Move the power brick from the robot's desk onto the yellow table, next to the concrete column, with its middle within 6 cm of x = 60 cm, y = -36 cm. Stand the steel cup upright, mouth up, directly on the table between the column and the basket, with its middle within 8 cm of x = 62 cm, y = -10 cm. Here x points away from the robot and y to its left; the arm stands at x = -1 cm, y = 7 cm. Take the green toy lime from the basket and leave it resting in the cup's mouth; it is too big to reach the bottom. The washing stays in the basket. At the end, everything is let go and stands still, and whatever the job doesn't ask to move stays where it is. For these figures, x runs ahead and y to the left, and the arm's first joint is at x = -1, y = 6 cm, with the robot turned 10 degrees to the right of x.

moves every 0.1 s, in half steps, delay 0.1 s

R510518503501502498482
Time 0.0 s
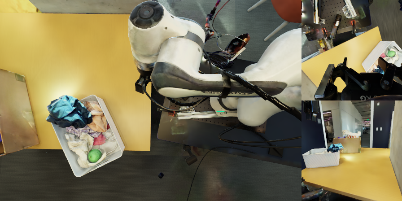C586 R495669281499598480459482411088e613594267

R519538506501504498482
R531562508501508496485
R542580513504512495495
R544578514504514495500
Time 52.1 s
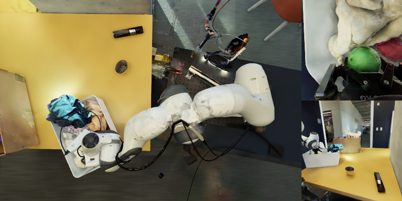C586 R409762187472588462554547570083e527657249

R570368564
R581366563
R589356570499496496490e578344566
R581384557499496496490e566374556
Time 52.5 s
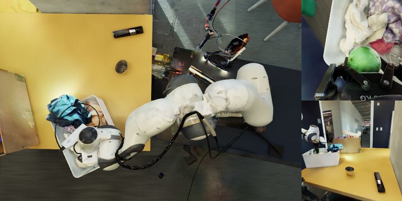C586 R412747194471588462555548569083e531642254

R586380567502496494490
R589394589504500493490
R593396611507504490490
R583420591507502492490
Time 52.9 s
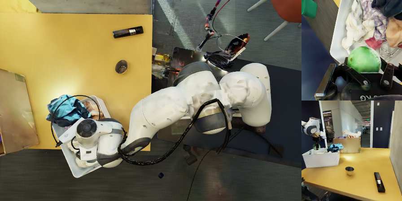C586 R417729204472588463556547568083e538627261

R579442590506506489490
R574464586506508489490
R572476592506512487490
R561480578505510491490
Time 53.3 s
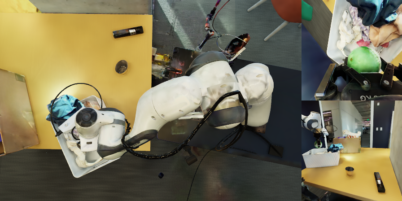C586 R423722217474591467560542568083e545619265

R560480582506512489490
R561482586506514489490
R562484597508516488490
R556482581507512490490
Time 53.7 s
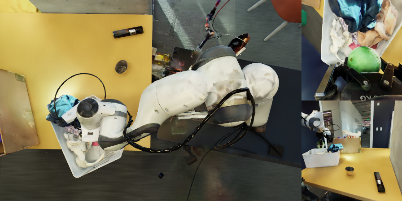C586 R426723229476593471567537565083e548616267

R558482583507512490490
R557482585507512490490
R560484596510514488490
R556484583507512490490
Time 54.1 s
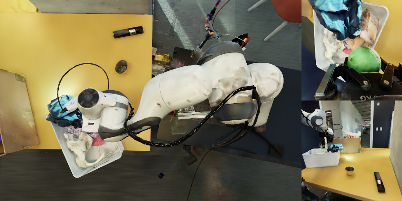C586 R429723241479595476573532561083e550614269

R556484583507512490490
R557486585507514490490
R559486594510514488490
R554486576507512490490
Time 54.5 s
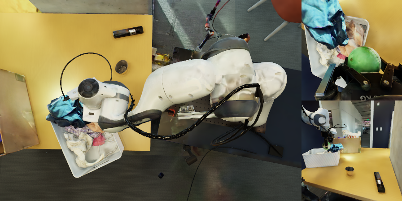C586 R432724253482596481578526556083e552612271

R555486578507512492490
R554488580507512492490
R558492589507514490490
R554490574507510492490
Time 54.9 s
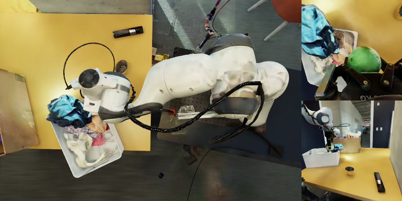C586 R435725265485598485583521552083e553612273

R554494576505510491490
R554496576505510491490
R555500584506512489490
R550498568505510491490
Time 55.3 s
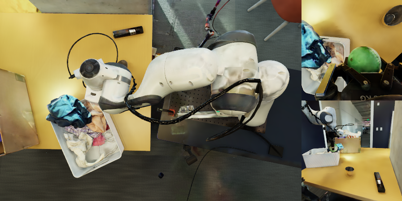C586 R438727278488599490587515547083e553612275

R547504569504510493490
R547510571504508493490
R546518580504510493490
R542516566504508493490
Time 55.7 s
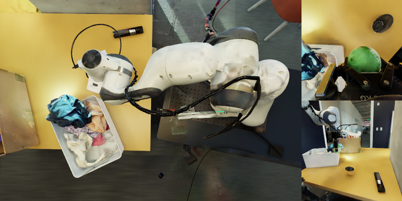C586 R442729289491599493590511543083e553612277

R540520565502508492490
R540524567502508492490
R540528573502508492490
R533522561502506494490
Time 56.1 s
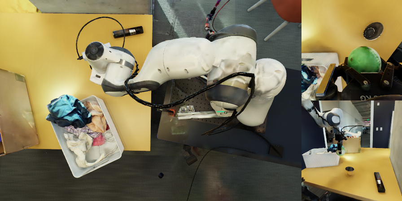C586 R445733300495600496592506538083e552613279

R530524564501506496490
R525526567501506496490
R525530575503506497490
R518524562
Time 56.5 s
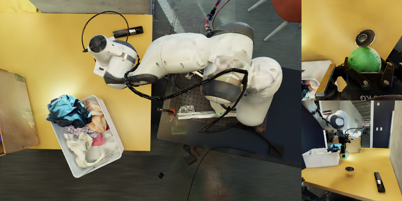C586 R449739311498600498594502534083e550615282

R513534552501502498490e492516531
R509540538e490518531
R507544532499500502490
R504542526
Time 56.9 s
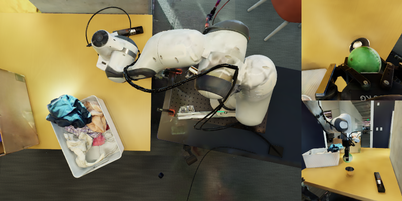C586 R452746319501600500595499532083e548619285

R503530518499500502490
R501522511
R499514504
R499510502
